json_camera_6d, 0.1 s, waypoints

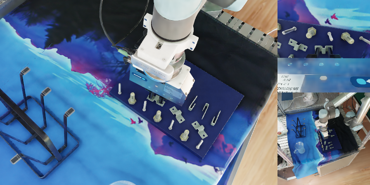R 48 12 789, -6 49 87, -88 -45 19, 21. Camera 725, 5 -49 -87
{"arm": {"position": [0.048, 0.012, 0.789], "rotation": [-0.480, 0.751, -0.454, -0.875, -0.447, 0.187], "gripper": 0.021}}

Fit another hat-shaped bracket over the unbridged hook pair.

{"arm": {"position": [0.048, 0.013, 0.790], "rotation": [-0.487, 0.747, -0.453, -0.871, -0.450, 0.196], "gripper": 0.003}}
